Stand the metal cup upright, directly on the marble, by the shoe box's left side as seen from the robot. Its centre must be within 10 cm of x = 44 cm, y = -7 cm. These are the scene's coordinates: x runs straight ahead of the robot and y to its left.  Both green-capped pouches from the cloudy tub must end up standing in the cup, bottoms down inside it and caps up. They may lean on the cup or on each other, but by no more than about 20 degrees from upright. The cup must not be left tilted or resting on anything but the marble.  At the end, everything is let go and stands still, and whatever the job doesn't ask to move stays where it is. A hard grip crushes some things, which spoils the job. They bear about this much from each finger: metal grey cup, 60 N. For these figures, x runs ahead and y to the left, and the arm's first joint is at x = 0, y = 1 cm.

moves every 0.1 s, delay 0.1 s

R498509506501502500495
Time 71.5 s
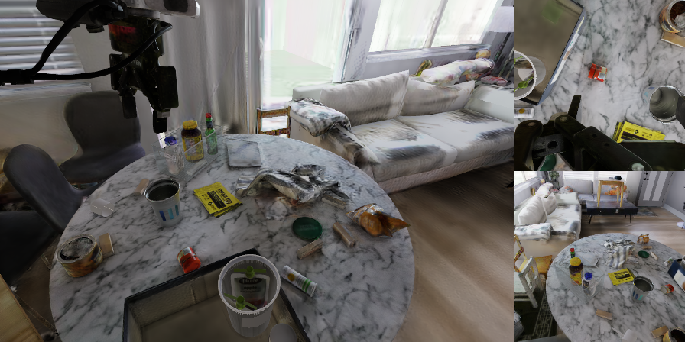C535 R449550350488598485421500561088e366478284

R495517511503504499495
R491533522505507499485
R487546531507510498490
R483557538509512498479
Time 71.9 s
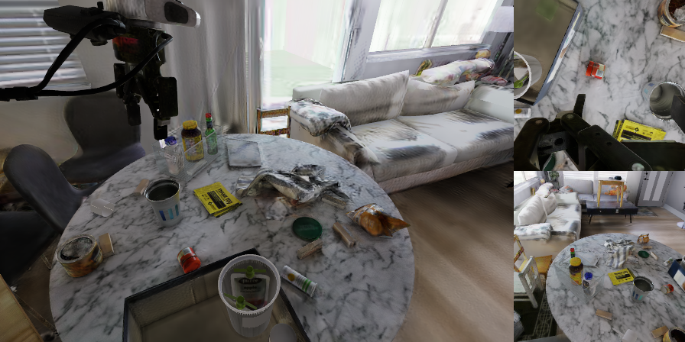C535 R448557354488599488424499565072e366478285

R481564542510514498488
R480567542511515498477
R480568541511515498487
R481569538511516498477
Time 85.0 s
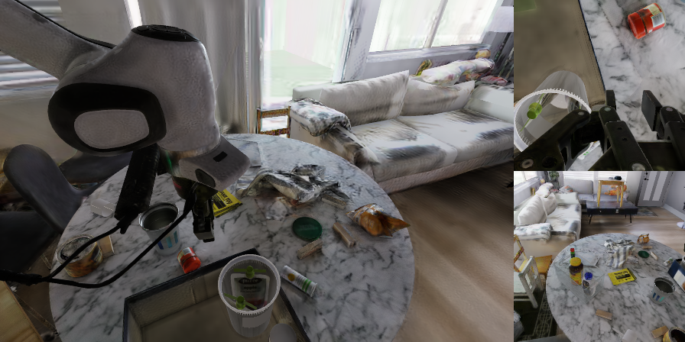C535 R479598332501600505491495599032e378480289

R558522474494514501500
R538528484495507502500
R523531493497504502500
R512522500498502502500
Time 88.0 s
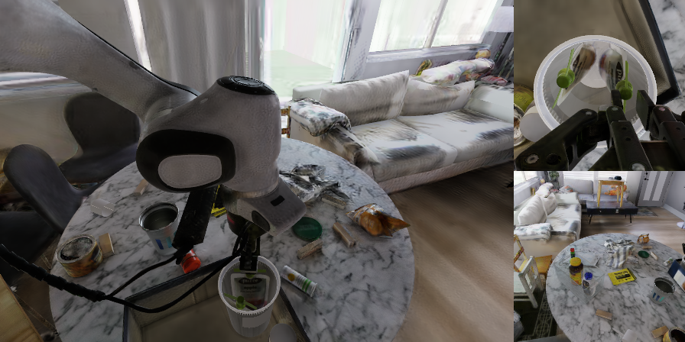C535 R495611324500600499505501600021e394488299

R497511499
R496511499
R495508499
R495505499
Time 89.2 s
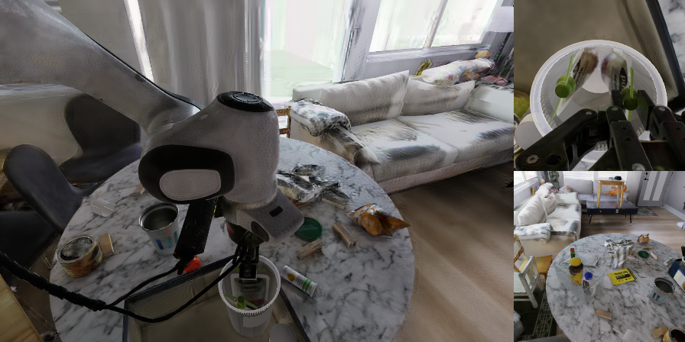C535 R494615324500600499503501600021e395489300

R499497501
R499497500
R499498500
hold
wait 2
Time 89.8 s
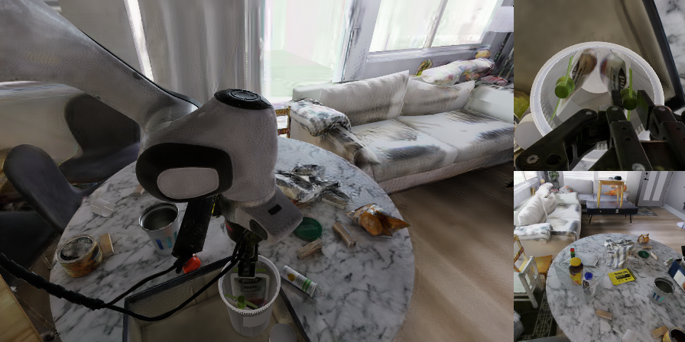C535 R494614324500600500503500600021e395488299

hold
hold
R500501499500501500479
R500501499500500500479
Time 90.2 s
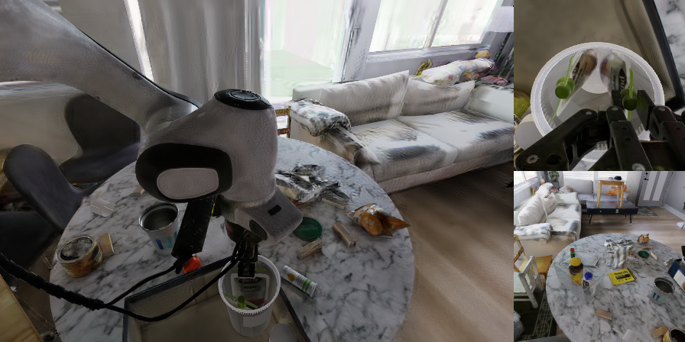C535 R494615324500600500503500600020e395488299

R500500500500500500482
R501500500500500500491
R501500500500500500491
R501500500500500500491
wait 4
R500489500
R498477499
R498455498
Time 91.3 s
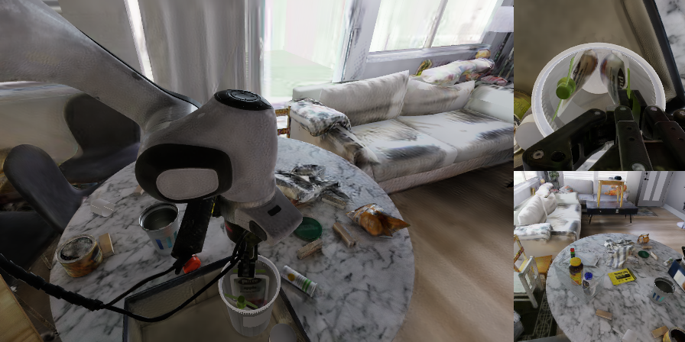C535 R494614324500600500504500600010e393487298

R497436496
R497419494
R497410491
R494408492497502501491
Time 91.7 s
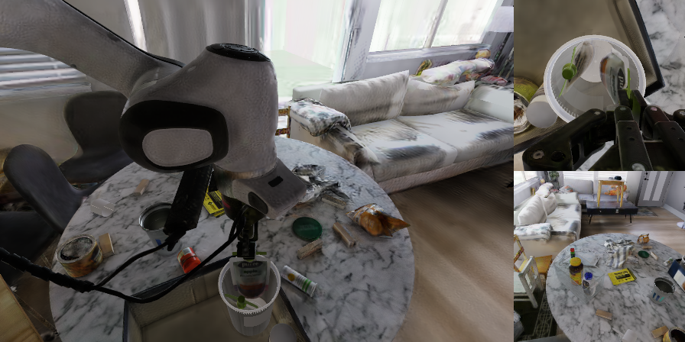C535 R494595325501600502502498600010e386484293

R491410494497502501491
R473430509497502501491
R456450524496502502491
R440473539496502502491
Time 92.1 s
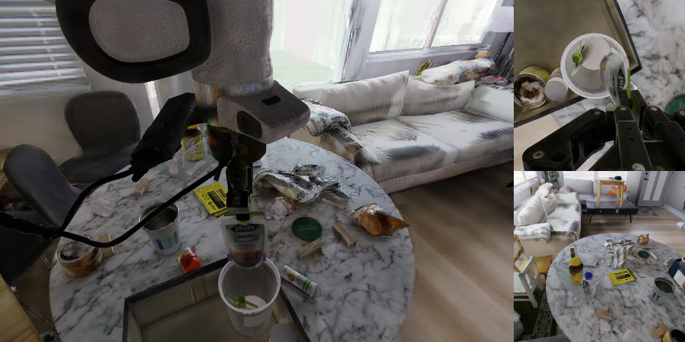C535 R489571326501600503502497600010e377480287

R431489546496502501491
R426499545496502501491
R424502542496502501491
R426501540497503500491
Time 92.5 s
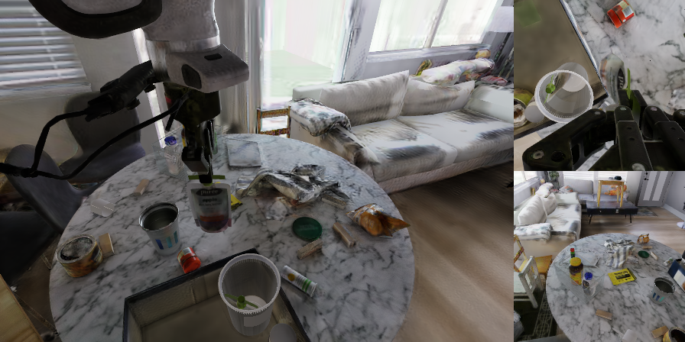C535 R470569344500600502502498600010e368478284

R427499539497503500491
R429500539497503499491
R430501539498502499491
R442514532498502499491
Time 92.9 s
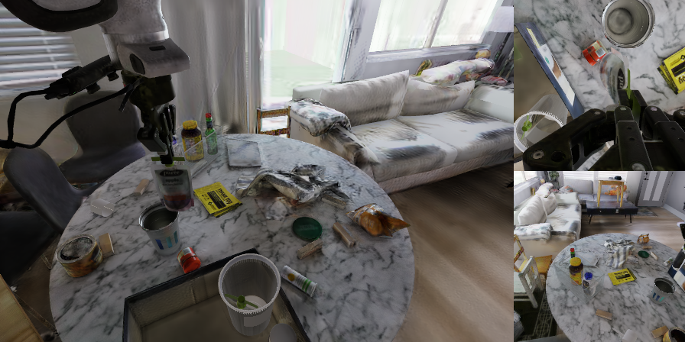C535 R448569359499600501502499600009e360477281

R453527525498503499491
R473532514499503499491
R487532507500503499491
R496521502
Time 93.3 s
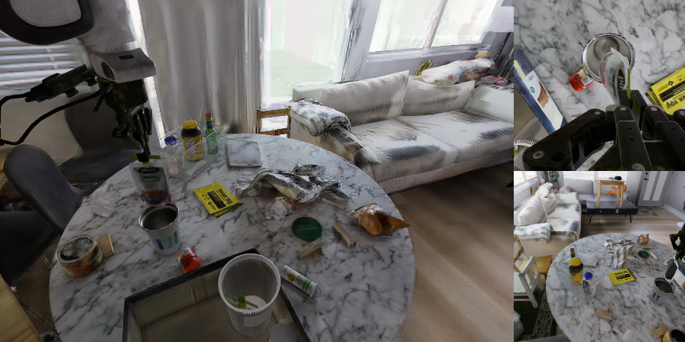C535 R436576365500600500501500600009e358477280

R500512502
R501505503
R502502504
R502501504
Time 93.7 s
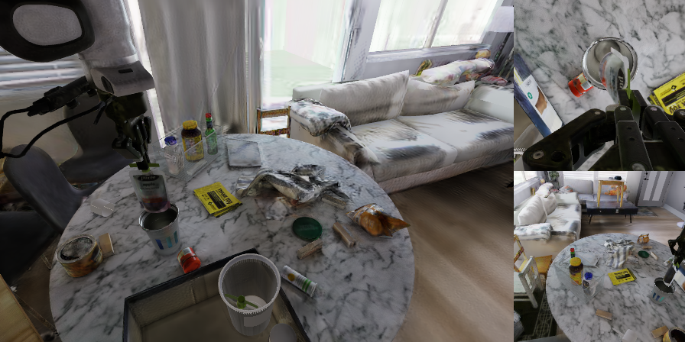C535 R436579365500600500502500600009e358477280

R502501503
R502502503
R501502502
R501501502
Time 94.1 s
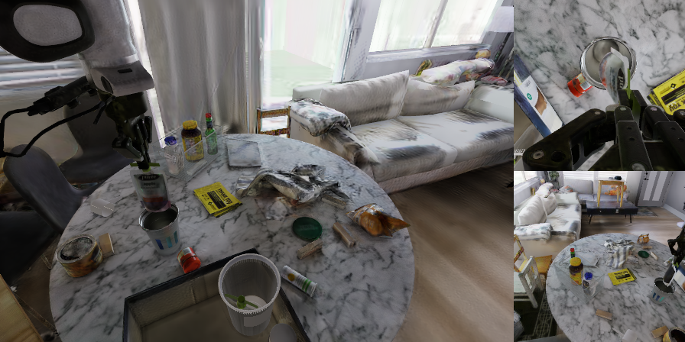C535 R436579365500600500504500600009e358477280

R502501501
R502500500
R502499500
R502498500
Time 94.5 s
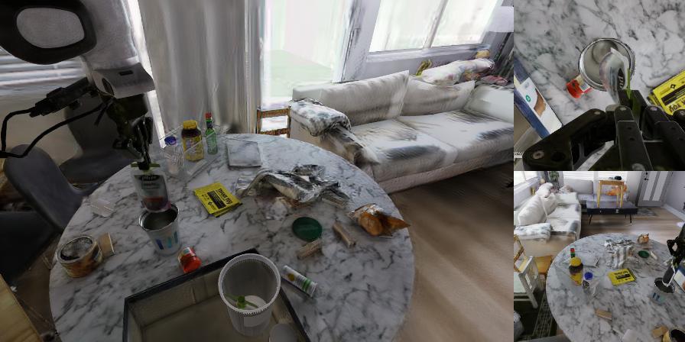C535 R436580366500600500504500600009e358477280

R502498500
R501498500
hold
hold
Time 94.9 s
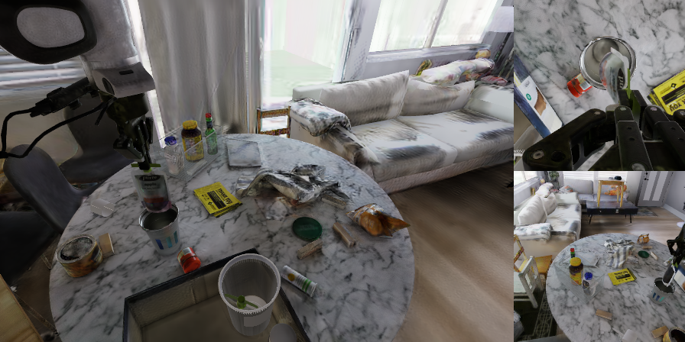C535 R437579366501600500504500600009e359477281

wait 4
R499505500
R499509501
R499516501
R499523501
R499531500
R498537499
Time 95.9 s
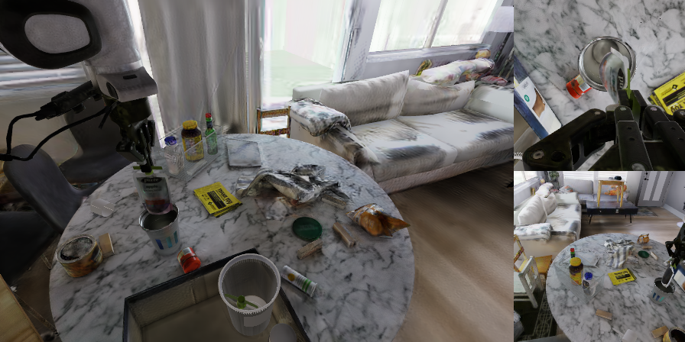C535 R437583366500600499504501600009e360477283

R498542498
R497545498
R497546498
R497546498
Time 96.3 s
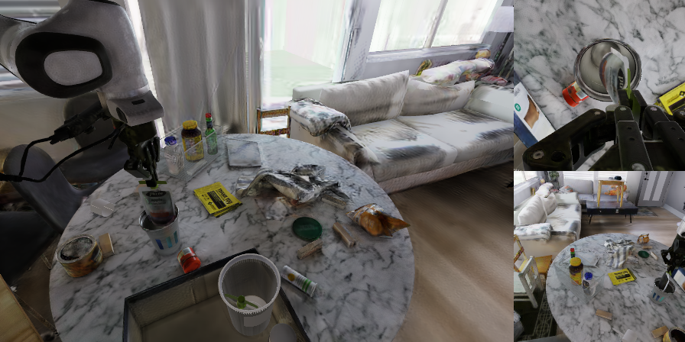C535 R437595366500600499504501600009e364478287

R498543498
R498540498
R498534498
R497529497
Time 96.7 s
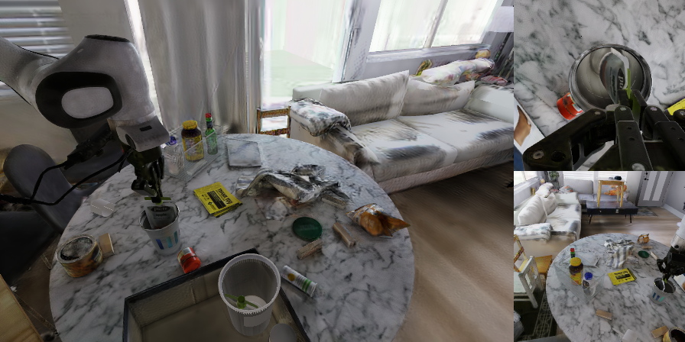C535 R437607367500600499504501600009e368479292

R497523497
R497518497
R497511497
R497507497
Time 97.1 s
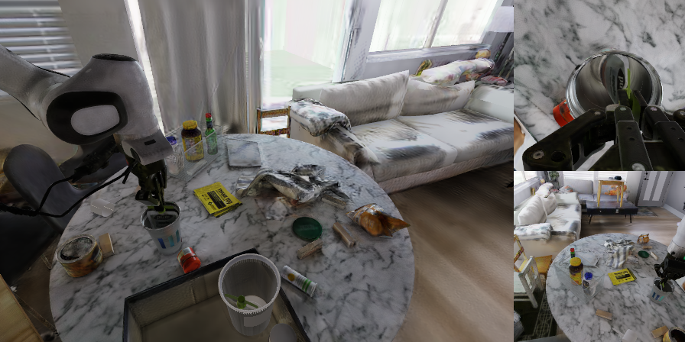C535 R437612367500600499504501600009e371479295

R497505497
R497504497
R497504497
R497504496
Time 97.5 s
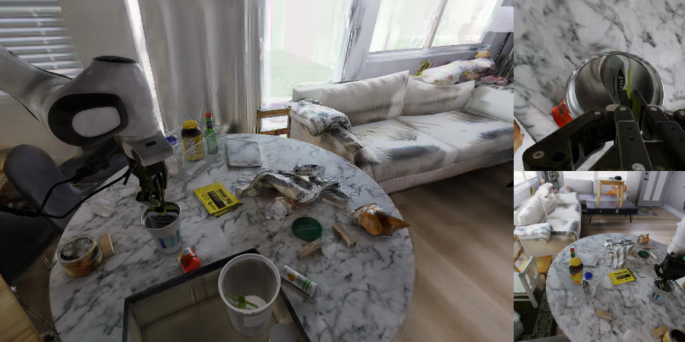C535 R437613367500600499504501600009e371480295

R496503496
R497502497
R497500497
R498499498
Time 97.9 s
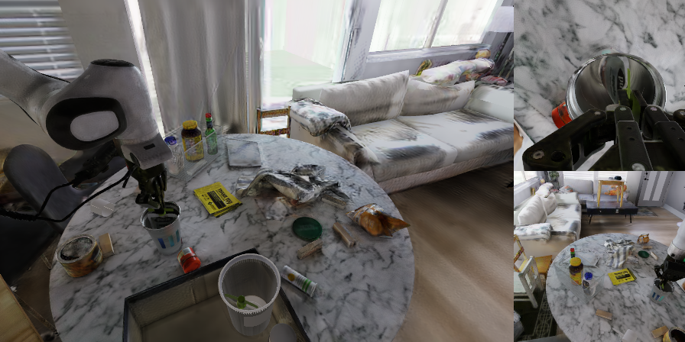C535 R437614366501600500504500600009e371480295

R498498498
R499497499
R499497500
R500497500
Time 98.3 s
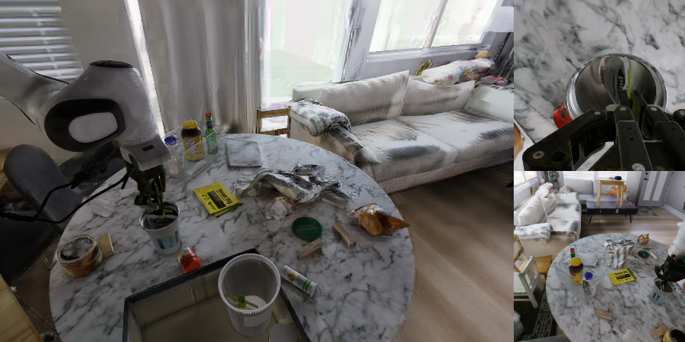C535 R436614366500600500504500600009e371479295

R500497501
R501498501
hold
hold
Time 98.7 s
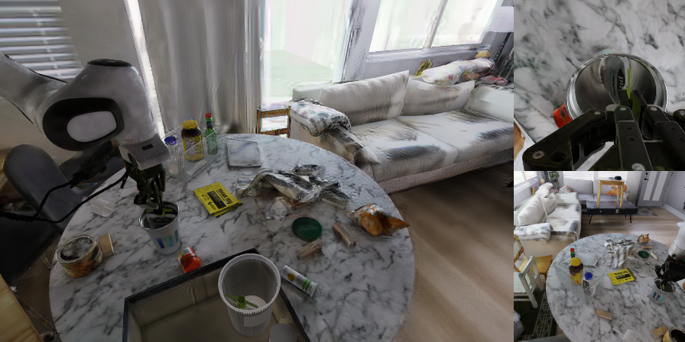C535 R436614366501600500504500600009e371479294

hold
hold
R500500500500500501522
R500500500500500501522
R500500500500500501522
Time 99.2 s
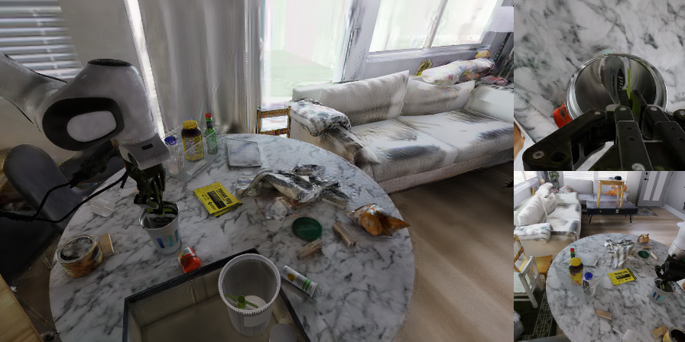C535 R436614366501600500504500600019e371479294

R500500500499500501512
hold
hold
hold
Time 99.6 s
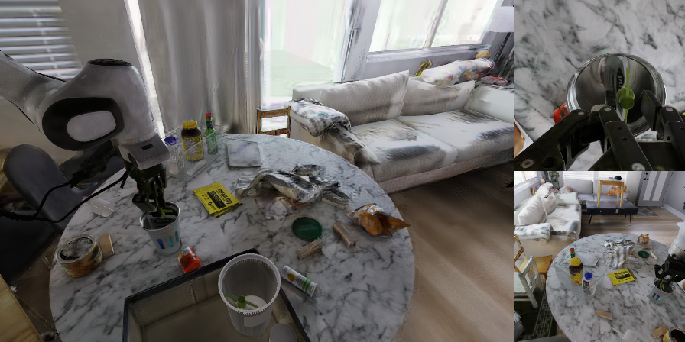C535 R436614366501600500504500600031e371479294

hold
hold
hold
hold
hold
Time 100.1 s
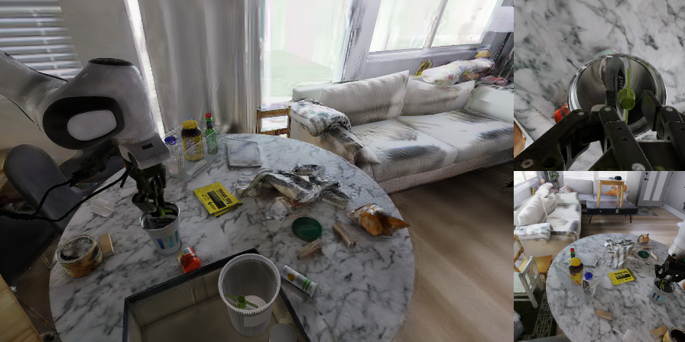C535 R436613366500600500504500600031e371479294

R501490500
R501479500
R510464491
R519452481
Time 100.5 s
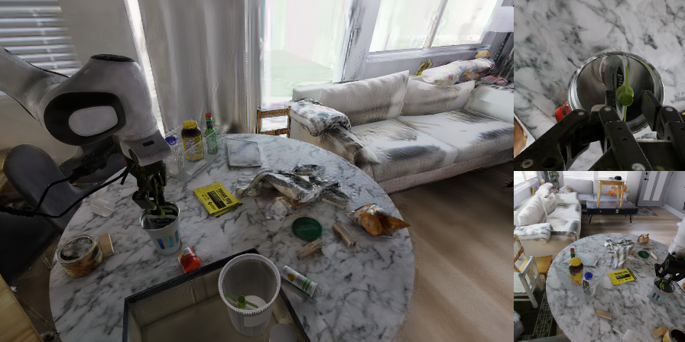C535 R437610366499600499504501600031e370479293

R535460463501503499500
R547472449501506499500
R554487440501510499500
R557496437500511499500
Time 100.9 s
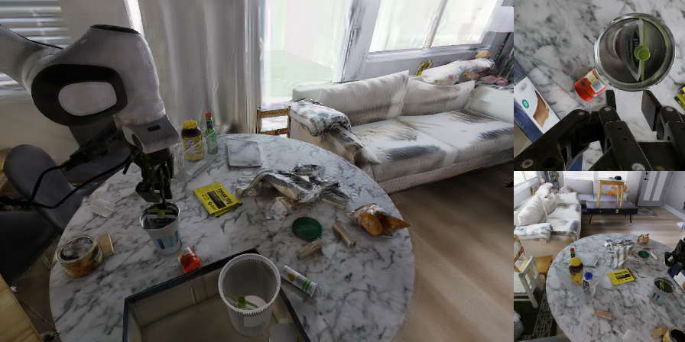C535 R449599354499600500511500599031e367478287

R557499438499512499500
R558500441499512499500
R560501442499512500500
R561502443498513500500
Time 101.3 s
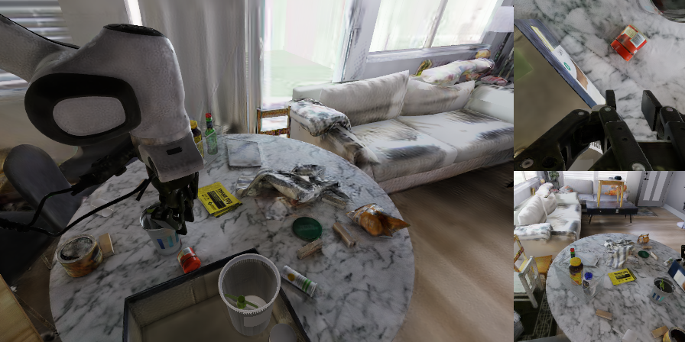C535 R465598335500600501526499597031e371478286

R562503443498513500500
R562504445499512500500
R555513453499508501500
R549522460499504501500
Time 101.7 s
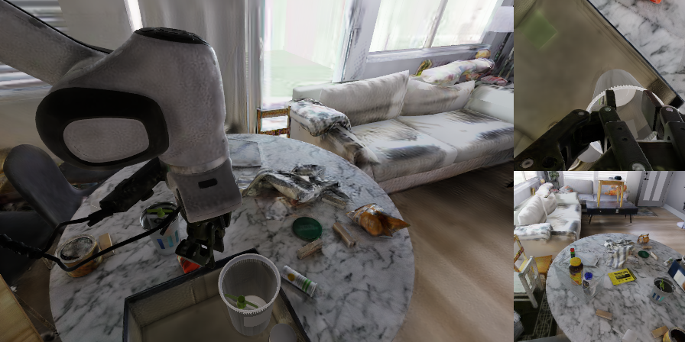C535 R482598316501600501539499592031e378480287

R534528476
R522531488
R514523497
R511514501
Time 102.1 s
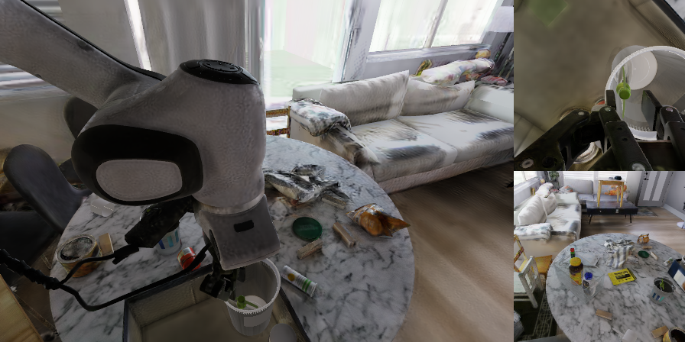C535 R488605310497600499541502591031e386483290

R510506501500498497500
R509502502501499496500
R507502501501499497500
R503502500
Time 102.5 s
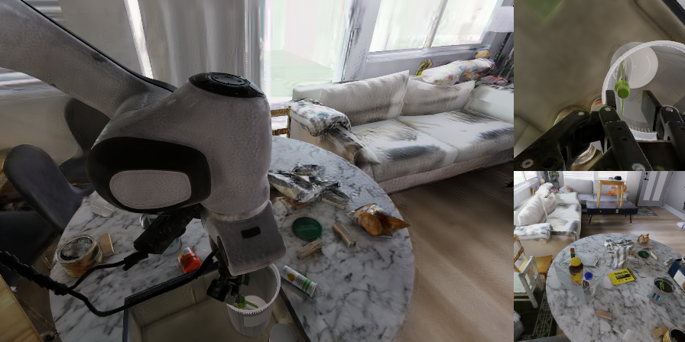C535 R491606310499600500540500592031e388483291

R501503499
R499502499
R498502500
R498501501
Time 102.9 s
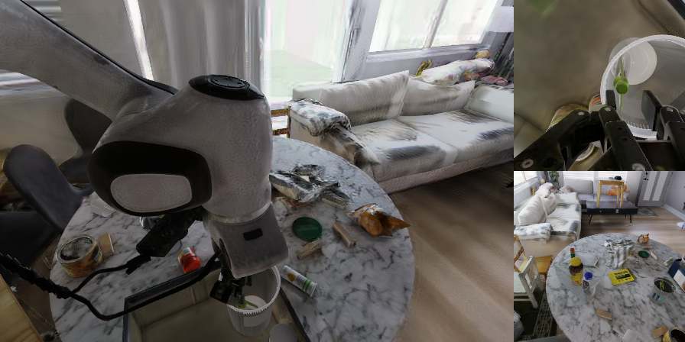C535 R491607310500600500539500592031e388484292

R498500501
R498500501
R498500500
hold
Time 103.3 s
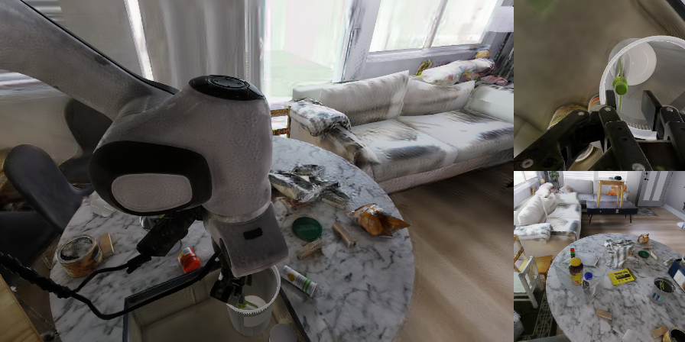C535 R491607310500600500539500592031e388484292

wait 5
R499501501500498500490
R499504501500496500490
R499507501500495500492
R500509501500495500500
R500510501500497500500
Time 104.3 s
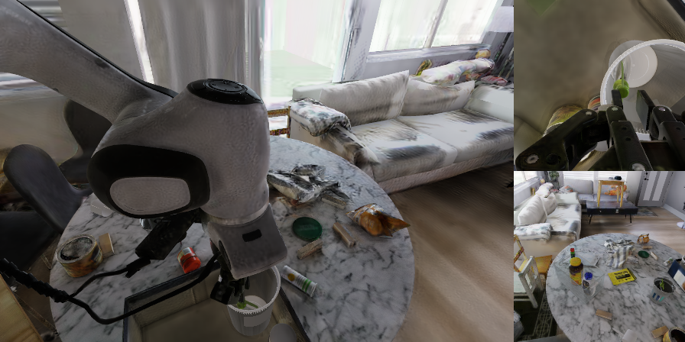C535 R491608310500600500536500593021e388484292

R501511501
R502511501
R502512501
R502512501
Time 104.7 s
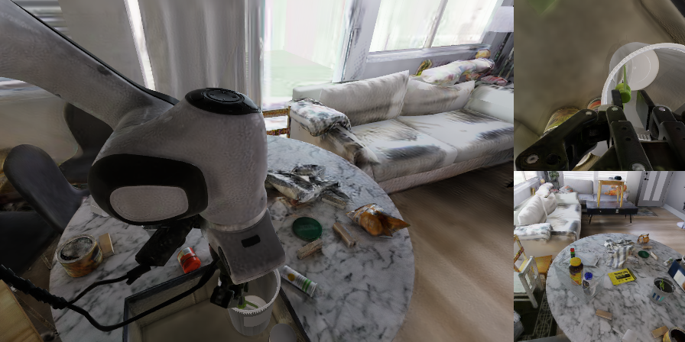C535 R490610310500600500535500594021e389484292

R502512502
R502512503
R502512504
R502509503
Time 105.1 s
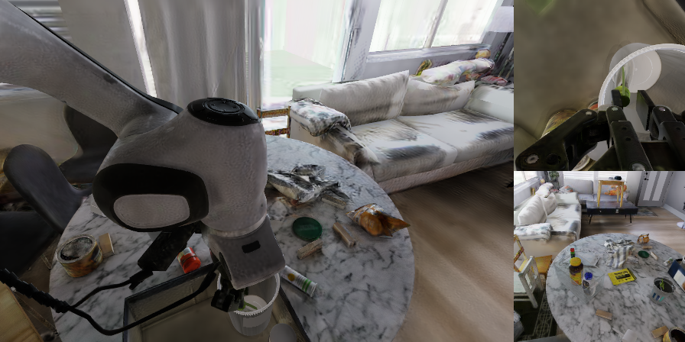C535 R490613310500600500535500594021e390485293

R502507503
R502505502
R502503502
R502503502
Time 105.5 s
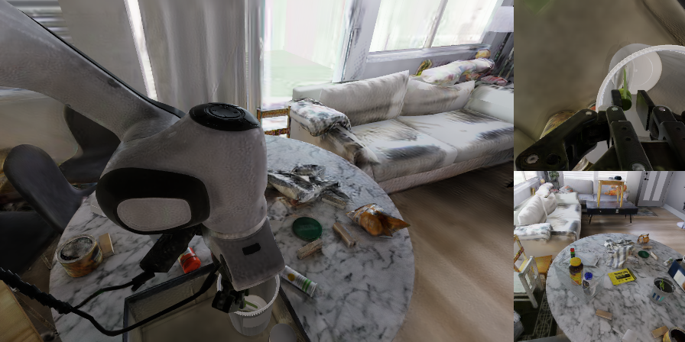C535 R490614310500600500535500594021e391485294

R502503502
R502503502
R502502501
R502501500
R502500499
R503499499
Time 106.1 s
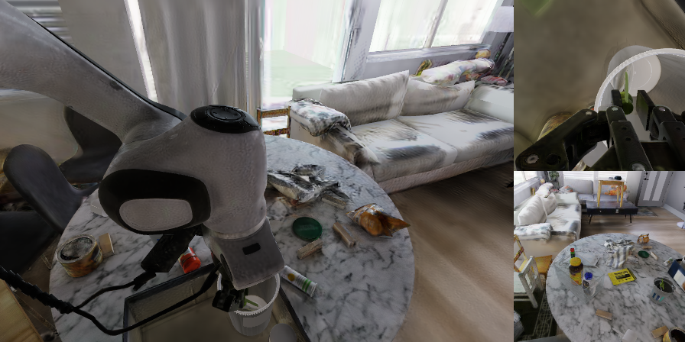C535 R490615311500600500534500594021e391485294

R503499499
R502499499
hold
hold
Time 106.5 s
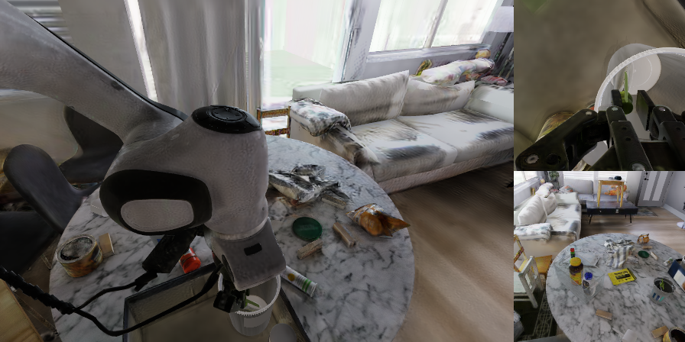C535 R491615311500600500535500594021e391486294

hold
hold
R499500500500500501479
R499500500500500501479
R499500500500500501482
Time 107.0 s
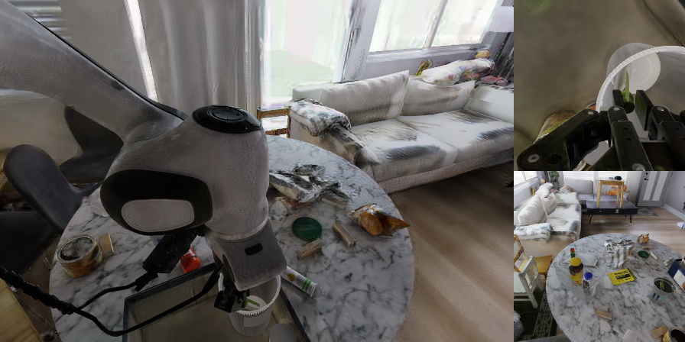C535 R491615311500600500535500594014e392486294

R499499500500500500491
R499499500500500501490
R499499500500500501490
hold
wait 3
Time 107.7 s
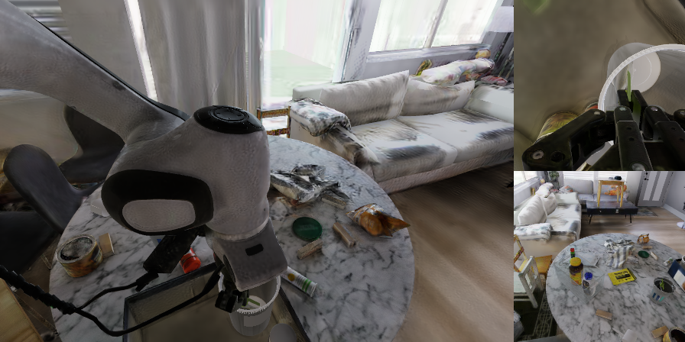C535 R491615311500600500535500594010e392486294

R498488500
R498477499
R498456500
R497438500
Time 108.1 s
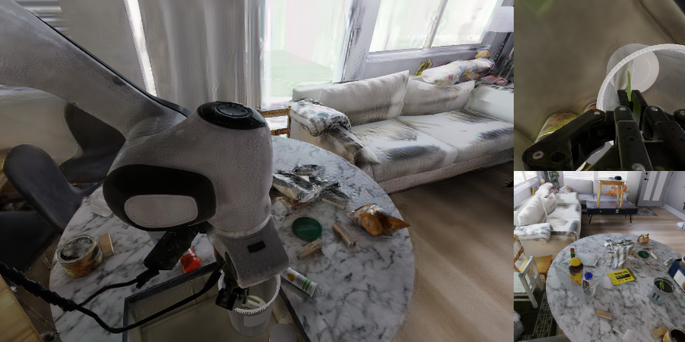C535 R491612311498600501534500594010e390485293

R497421499
R497413498
R494410499498502498490
R492412501498502498490
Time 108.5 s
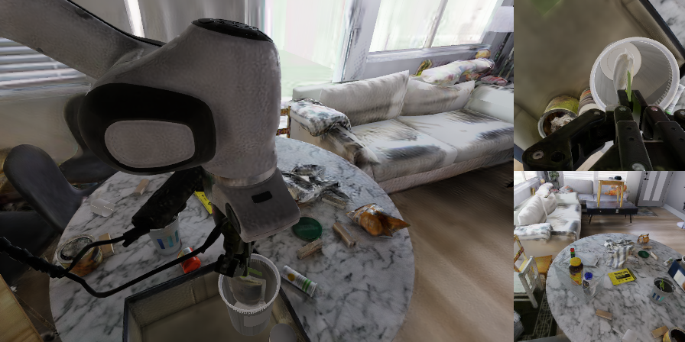C535 R492588313498600502533499595010e382481288

R476430515497500498490
R460448529496497499490
R445472542495494499490
R436488547495491499490
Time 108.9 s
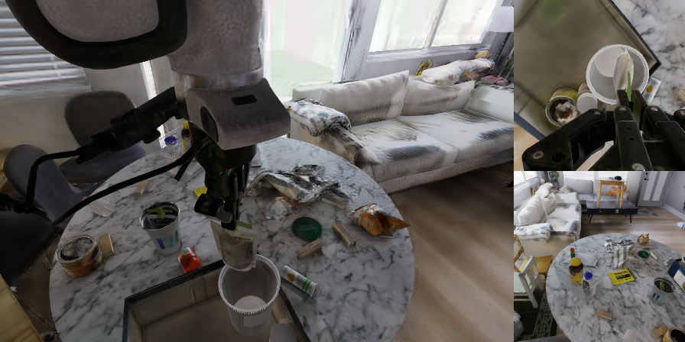C535 R484569321498600501528499596010e373479284

R430499547495489498490
R428504544496489498490
R427504542496489498490
R428502540496488498490
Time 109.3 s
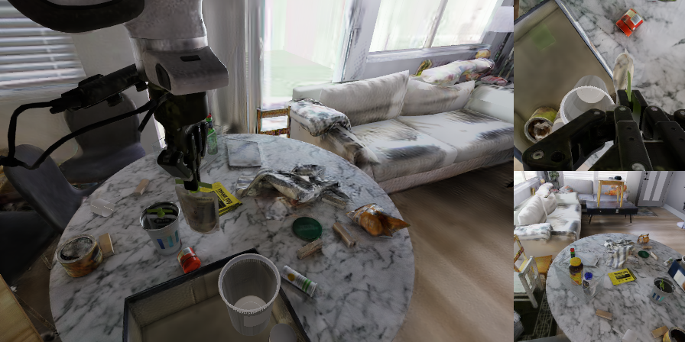C535 R465568339497600498515502599010e364478282

R429502540496490497490
R431502540497492497490
R440511533498496497491
R449520527498499497490
